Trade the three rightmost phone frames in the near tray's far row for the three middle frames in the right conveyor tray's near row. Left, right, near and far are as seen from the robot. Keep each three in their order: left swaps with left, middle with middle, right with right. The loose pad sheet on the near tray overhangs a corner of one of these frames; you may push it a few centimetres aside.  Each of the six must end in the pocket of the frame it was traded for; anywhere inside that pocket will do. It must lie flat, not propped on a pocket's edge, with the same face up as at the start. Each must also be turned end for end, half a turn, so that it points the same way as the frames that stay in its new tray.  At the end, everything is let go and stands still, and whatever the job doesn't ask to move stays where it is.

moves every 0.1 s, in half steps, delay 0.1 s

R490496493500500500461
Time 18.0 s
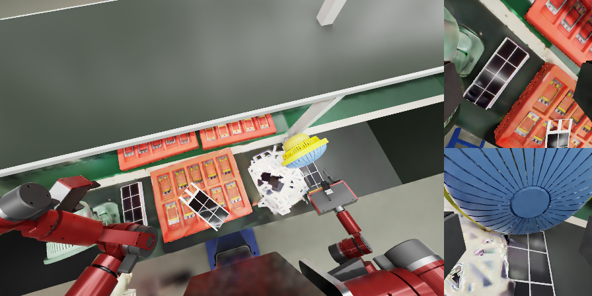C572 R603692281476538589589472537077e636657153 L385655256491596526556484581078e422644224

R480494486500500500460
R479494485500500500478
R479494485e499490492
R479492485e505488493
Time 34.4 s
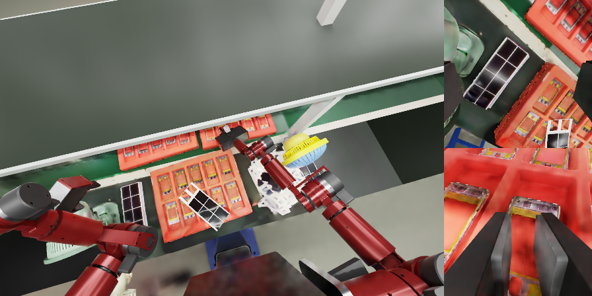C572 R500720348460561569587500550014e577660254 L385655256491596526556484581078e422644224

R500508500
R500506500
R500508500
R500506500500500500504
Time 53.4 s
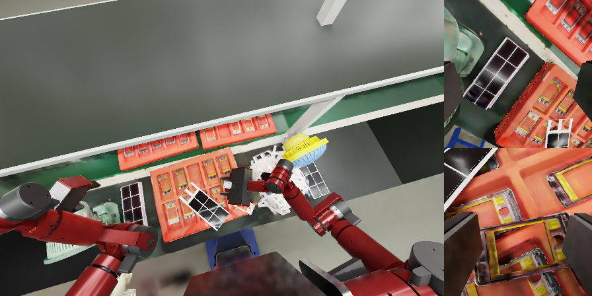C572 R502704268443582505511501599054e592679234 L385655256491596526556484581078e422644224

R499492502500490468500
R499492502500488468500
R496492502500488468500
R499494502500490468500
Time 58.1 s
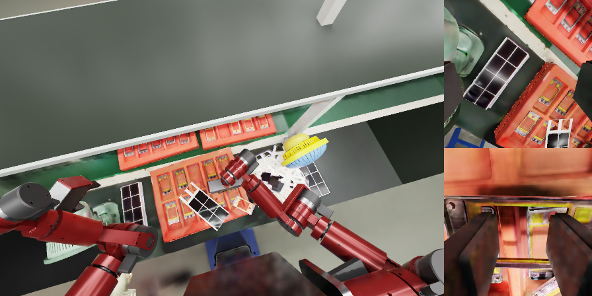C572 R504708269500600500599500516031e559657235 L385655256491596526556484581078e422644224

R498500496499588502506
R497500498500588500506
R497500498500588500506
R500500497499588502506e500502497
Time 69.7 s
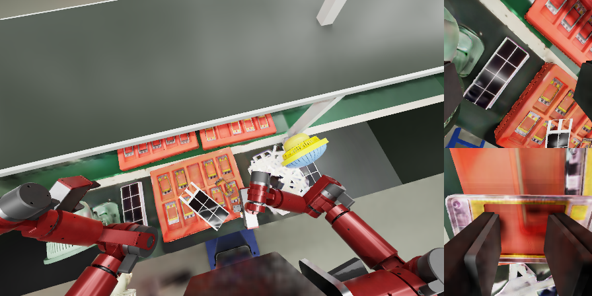C572 R526711246500600500483500599037e586670249 L385655256491596526556484581078e422644224

R500472500499502504509
R500474500499502504500
R497484500497506518500
R496492502497510529500e549534475
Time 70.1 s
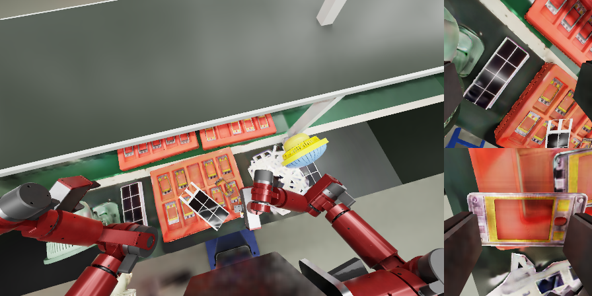C572 R525705246494600499485500599055e587670250 L385655256491596526556484581078e422644224

R502496501495512531500e558538470
R500496497494512533500
R503496500497512532500
R503496500498512530500
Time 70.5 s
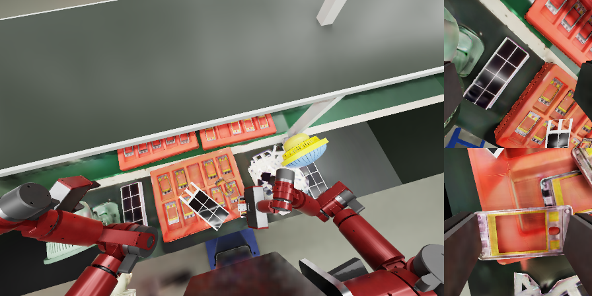C572 R524703246469595498493500600055e599677244 L385655256491596526556484581078e422644224

R503496500498510530500
R503496500498510530500
R504498501498512530500
R504496501501512530500
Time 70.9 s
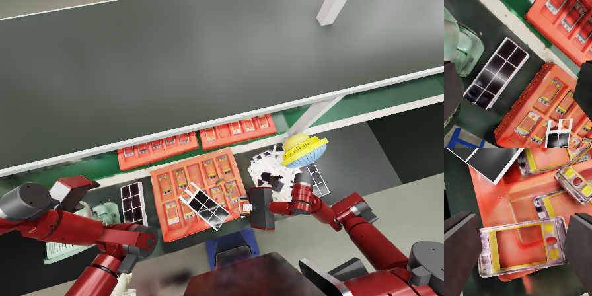C572 R523701246445584501501500600055e613682235 L385655256491596526556484581078e422644224

R507500497500508522500
R507502497498504513500
R504502501499502504500
R503504500
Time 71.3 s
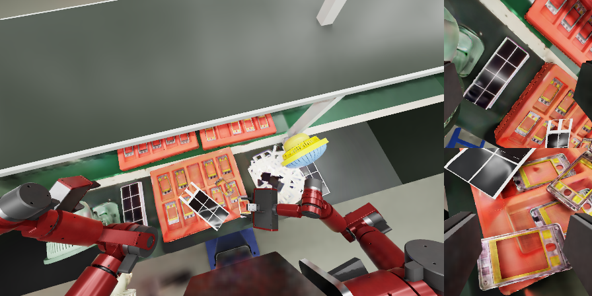C572 R523700246433575504506500600055e624685227 L385655256491596526556484581078e422644224

hold
hold
hold
R500512500502502501467
R499524502502502501466
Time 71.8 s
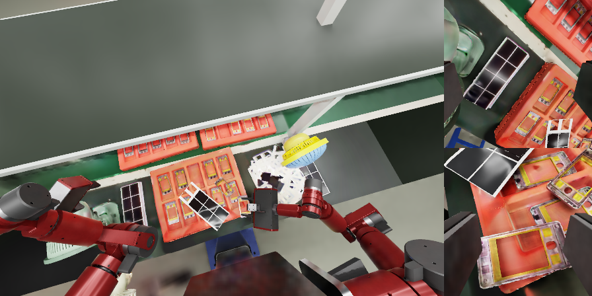C572 R523701246433574505507500600046e624685226 L385655256491596526556484581078e422644224

R501530498498500499483
R501520498
R501518498
R500520500
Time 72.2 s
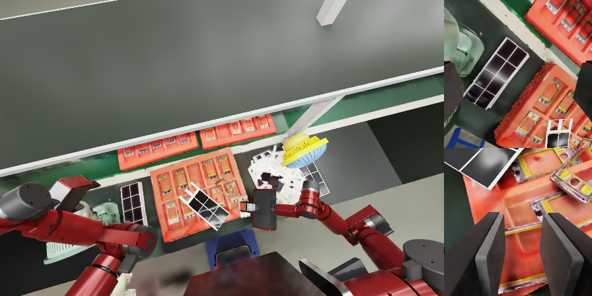C572 R523705246433574505507500600023e627685224 L385655256491596526556484581078e422644224

R503520500
R503518500
R500514500
R500510500
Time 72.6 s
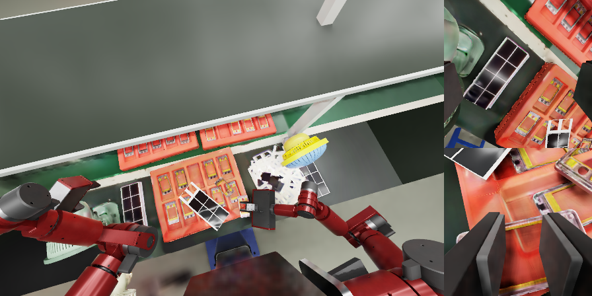C572 R523709246433574505507500600022e628685222 L385655256491596526556484581078e422644224

R501506498500500500507e500502486
R501506498500500500507e500502486
R500504500500500500512
R500502500500500500510
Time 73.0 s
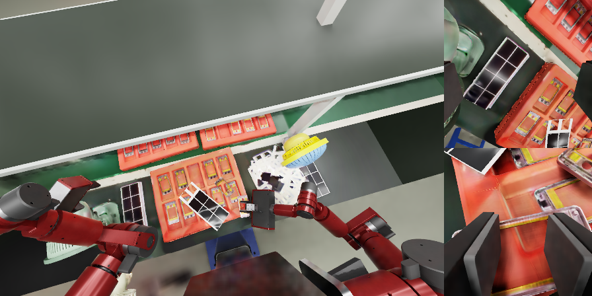C572 R523710246433574505507500600030e628685221 L385655256491596526556484581078e422644224

R500490500500500500507
R500478500500500500507
R499478502500500500507
R499478502500500500507
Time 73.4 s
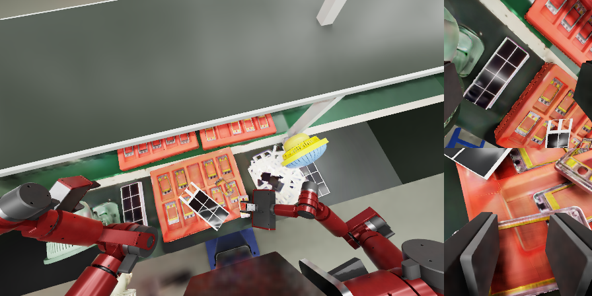C572 R524708246433574505507500600031e627685221 L385655256491596526556484581078e422644224

R499472502502500501507
R499482502502500501507
R500496500500500500507
R500500500500500500507
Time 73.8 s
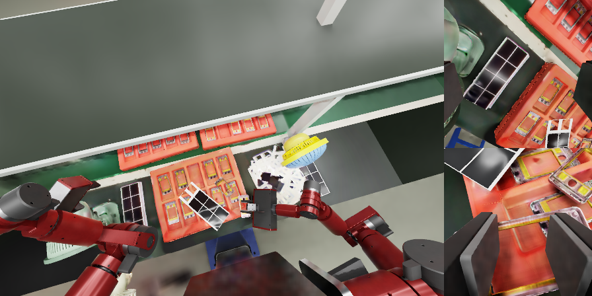C572 R524704246433574505507500600031e626685223 L385655256491596526556484581078e422644224

R498498499500500500507
R500500500500500500507
R500500500499500502507
R500500500500500500507
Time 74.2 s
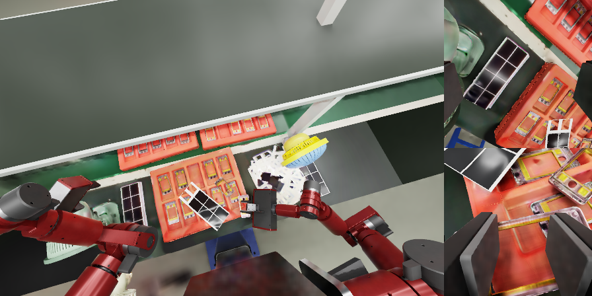C572 R523704246433574505507500600031e625685223 L385655256491596526556484581078e422644224

R500500500500500500507
R495498504499500502507e496500502
R483500517500500503507e486500510
R465500532502500504507e472500519
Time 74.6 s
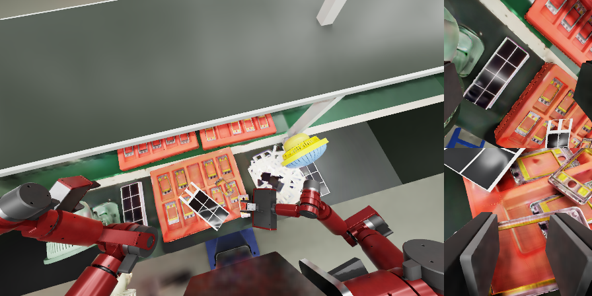C572 R523704247433574505507500600031e624685224 L385655256491596526556484581078e422644224

R449498545501498506507e458498529
R435494555503498507507e446494536
R425494562504498508507e437490541
R415492565504496508507e432484545
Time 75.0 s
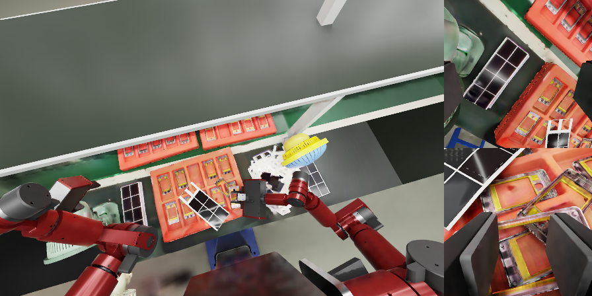C572 R511704258430571506506498600031e615684230 L385655256491596526556484581078e422644224

R410490566505494506507e424478549
R405488563505494506507e421472547
R406488559507494505507e420466544
R407488552509492501507e421460543
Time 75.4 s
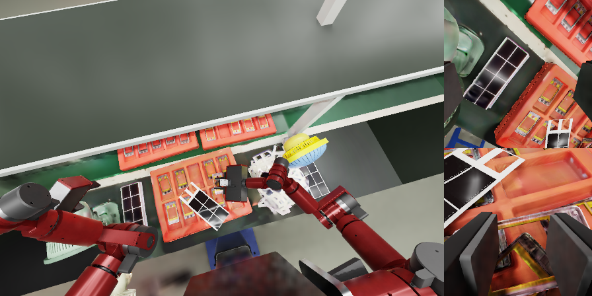C572 R491703273426567506503494600031e600679240 L385655256491596526556484581078e422644224

R411490548510492500507e425456538
R420490542512494501507e431456530
R430492534511494498507e438456523
R440496527509494497506e443456519
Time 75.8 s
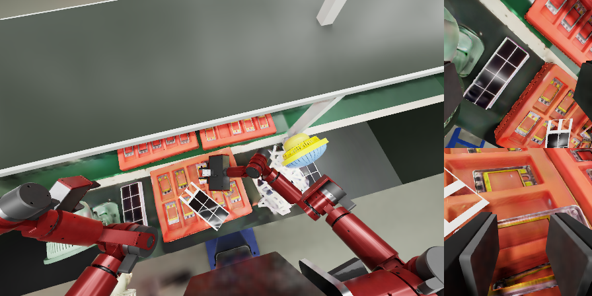C572 R474702283426567508498486599031e584670247 L385655256491596526556484581078e422644224

R449496521509494497506e454462514
R463498515509496497506e462468510
R475496512507498497506e474478506
R485498507504498498506e483486503
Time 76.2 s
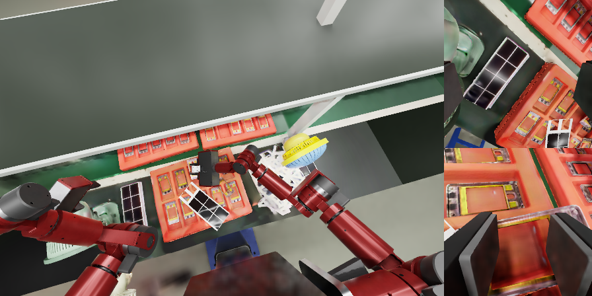C572 R464701288428569510494479598031e575663250 L385655256491596526556484581078e422644224

R493498503503498500506e494494501
R498500499500500500506
R500500500500500500506
R500500500500500500506
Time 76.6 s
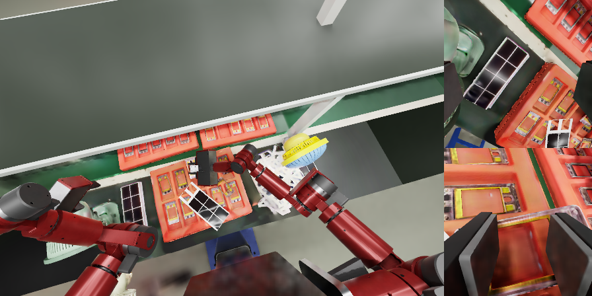C572 R463701288428569510493478597031e573661250 L385655256491596526556484581078e422644224

R500500500500500500506
R500512500499500502506
R500524500499500502506
R501526498498500499506
R500524493498498499506
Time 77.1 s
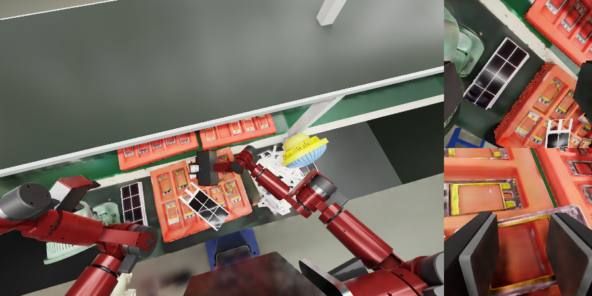C572 R463704288428569510493478597031e573662249 L385655256491596526556484581078e422644224

R502524487500498500506
R505526486498500499506
R504518491498500499506
R505508486498500499506e501512481
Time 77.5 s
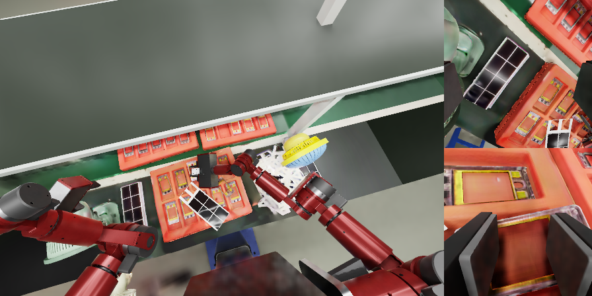C572 R463709286428569509492479597031e574664247 L385655256491596526556484581078e422644224

R509506477496500499506e503516478
R508504471494500501506
R505504482498500499506
R502508494486500495506
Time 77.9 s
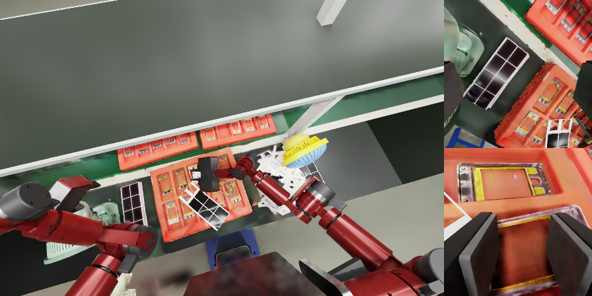C572 R465710282429570507492481598031e574666245 L385655256491596526556484581078e422644224

R499510502474500492506
R497504505479500492506
R497500505482500495506
R498506503490500498506
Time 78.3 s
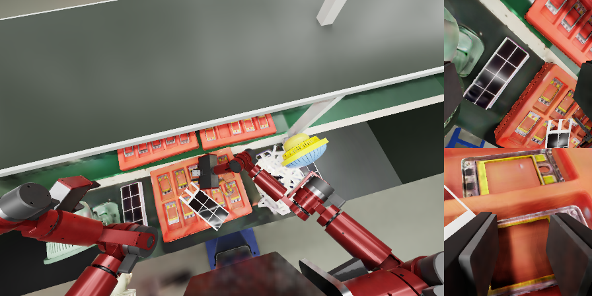C572 R465712281433574496491497600032e570661248 L385655256491596526556484581078e422644224

R498508503498500499506
R500506500498500499496
hold
hold
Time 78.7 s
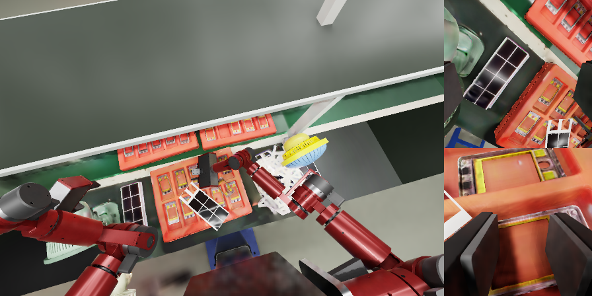C572 R465714282433574494491501600030e568658249 L385655256491596526556484581078e422644224

hold
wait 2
R500494500
R500488500
R500480500
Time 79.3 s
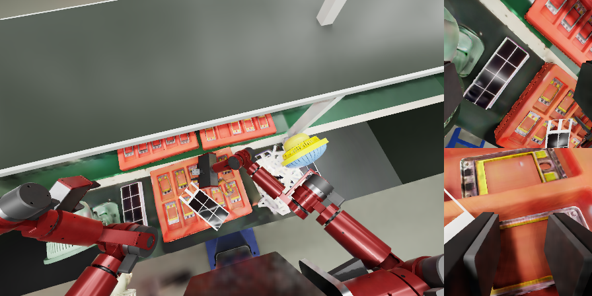C572 R465713282433574493491501600029e568658249 L385655256491596526556484581078e422644224

R502476501
R500474503502500501509
R500474503502500501509e496500495
R500474503e495498494
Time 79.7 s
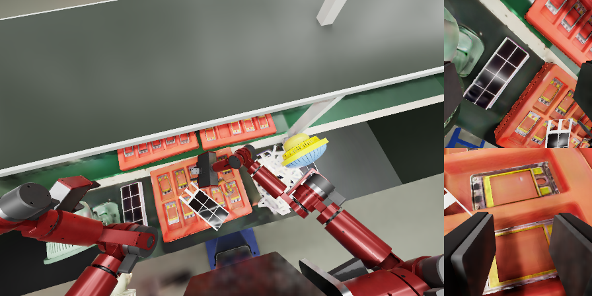C572 R465707282433574494491500600037e569658249 L385655256491596526556484581078e422644224

R497472498
R498472499
R500472500
R500474503
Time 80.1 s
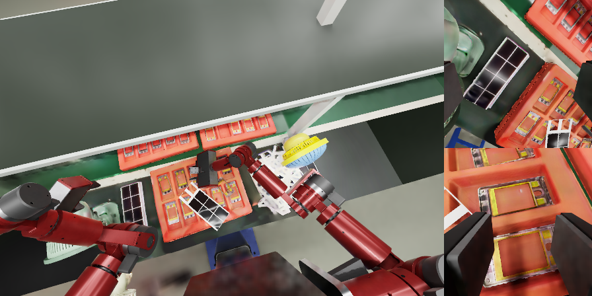C572 R465702281433574494491500600038e568657249 L385655256491596526556484581078e422644224

R500474503
R499472502
R499484502
hold
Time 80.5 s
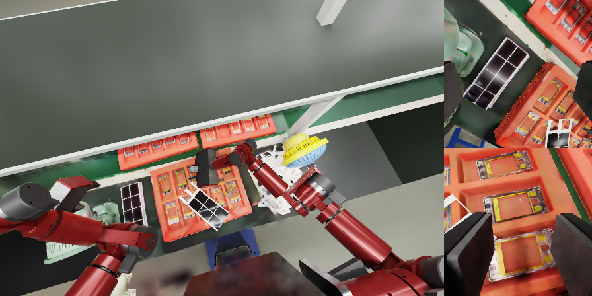C572 R465696282433574494491500600038e568656250 L385655256491596526556484581078e422644224

hold
hold
R503502500e501502498
R507506500500504500500e506512495
R512512501500510500500e514522488
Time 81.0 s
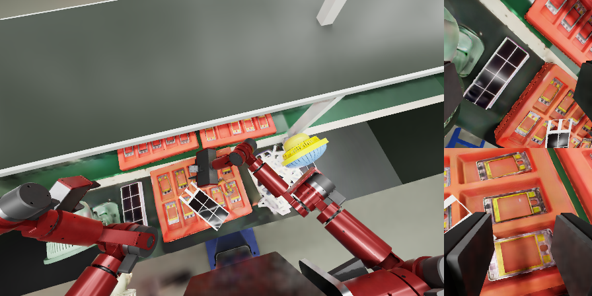C572 R465696282433574494492500600038e569657250 L385655256491596526556484581078e422644224

R518516498500514500500e520534482
R526520498502516501500e527542475
R532524496503518502500e533548467
R539524493500522503500e539552459
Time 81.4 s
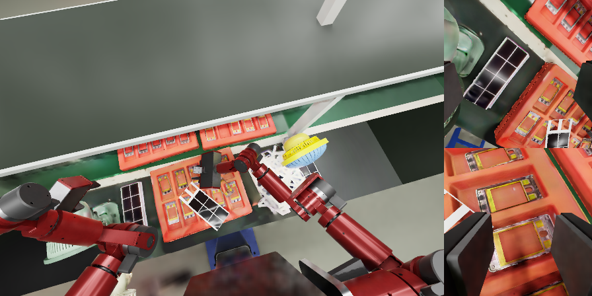C572 R469699282432573503503499600038e573664245 L385655256491596526556484581078e422644224

R544522489500524503500e543552452
R549518485501526506500e548552446
R554514482503526507500e550550439
R558512477503526507500e550546435
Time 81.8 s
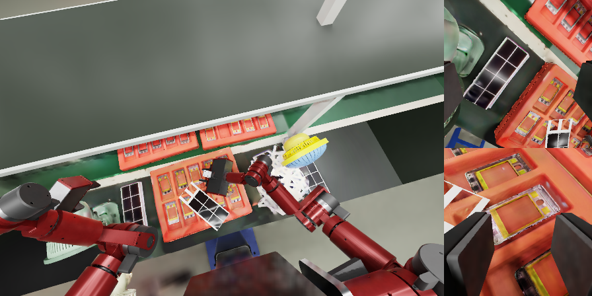C572 R479702280431571518523498597038e582675235 L385655256491596526556484581078e422644224

R558504472503526507500e551540433
R559498471503526507500e549532434
R556492468501524508500e547526436
R551490469501520508500e543520442
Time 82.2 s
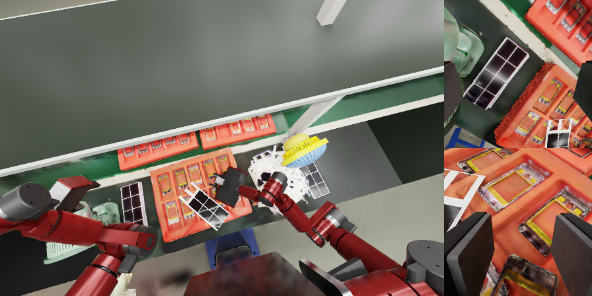C572 R491701275432566533542498591038e593683221 L385655256491596526556484581078e422644224

R545488473500518507500e537514447
R539488476500514507500e531510456
R528488481501510506500e523506467
R518494488e513502482
